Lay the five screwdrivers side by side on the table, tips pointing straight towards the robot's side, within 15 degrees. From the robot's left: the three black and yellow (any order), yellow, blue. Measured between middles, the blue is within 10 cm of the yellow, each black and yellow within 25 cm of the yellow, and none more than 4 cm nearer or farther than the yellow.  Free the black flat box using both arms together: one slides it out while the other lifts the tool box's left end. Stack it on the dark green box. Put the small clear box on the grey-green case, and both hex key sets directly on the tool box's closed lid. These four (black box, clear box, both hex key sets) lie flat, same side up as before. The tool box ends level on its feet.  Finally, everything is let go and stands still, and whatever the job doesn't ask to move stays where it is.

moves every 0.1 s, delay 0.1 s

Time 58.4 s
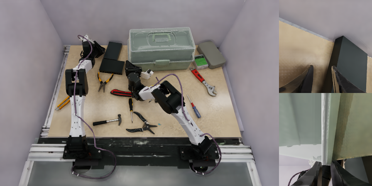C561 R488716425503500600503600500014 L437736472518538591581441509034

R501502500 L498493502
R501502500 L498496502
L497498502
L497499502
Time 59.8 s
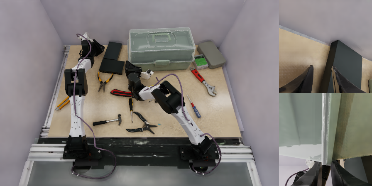C561 R488717424503500600503600500014 L437732473518535592580441507034

L501505499
L501506499
L500505499
R501500500500501500514 L506505503499501500500
R501501500500501500512 L512504507501502500500
R501500499500501500536 L517504511501503500500
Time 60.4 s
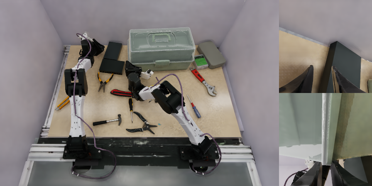C561 R488717424502500600505600500025 L436729475518532593581441505034

R503499500500501502525 L522514511500504500500
R501499488501502503518 L524526509497505500500
R497499476501502503500 L529533506495506501500
R492498464501502504500 L527535501493505501500
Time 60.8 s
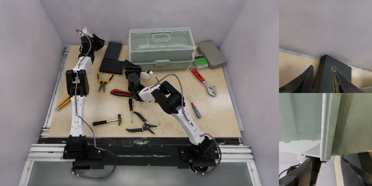C561 R487719421501502600508600498049 L439725480520525595581441499034

R488493458502502505500 L522533497493504501500
R504490468498503501500 L514542492491503501500
R523489480493504496500 L508549489489502501500
R539491491489504491500 L507560486487502502500
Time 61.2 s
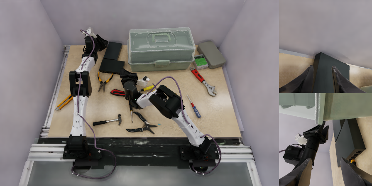C561 R482719407495506600512599495049 L444727481522527594581441498034

R545494497486504487500 L507569483484501502500
R544504497484503485500 L506577480482501502500
R531515498486502488500 L506570481484501502500
R528523495484501486500 L505573479483501502500
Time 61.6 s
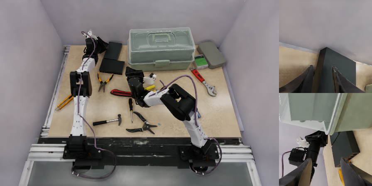C561 R494711405499516599523596484049 L443735479522533592581442501034

R529526492482500484500 L505563481485501502500
R536525490480500481500 L505558481486501502500
R541517490480500480500 L494558480486500502500
R542514490480500479500 L483558479486500502500
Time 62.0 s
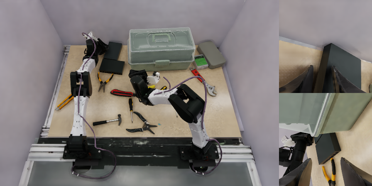C561 R500714401499532595537588471049 L444736479522533592581442501034

R542519488478499479500 L473558479486500502500
R542524486475499479500 L464558478484499502500
R542524486474499481500 L454558478483498502500
R531518491480501486500 L460558479483497502500
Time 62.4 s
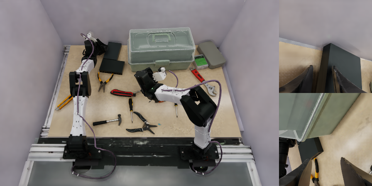C561 R511716397504551586553572455049 L440736479525530592581441497035

R529511492481501489500 L457557479483497502500
R530509491480501489500 L458557479484497501500
R535507490477500488500 L456557480484498501500
R540505490476501487500 L464557481484497501500
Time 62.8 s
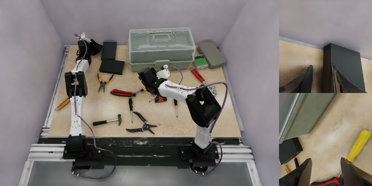C561 R518718393508566575560557444049 L430736478525531592581441498035

R541505488475501487500 L472556482484497501500
R540508484474500486500 L490540487488498501500
R541510482474500486500 L505527491491500500500
R541515482473500485500 L511515494494500500500
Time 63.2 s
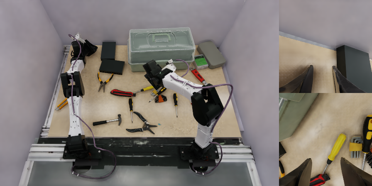C561 R528715390514579560565538435049 L423737477523532592581441501034

R539520483473500485500 L514505496496501500500
R530522487477500487500 L512504496496500500500
R526529487478501489500 L512496498498500500500
R523530488479501490500 L514490499499500500500
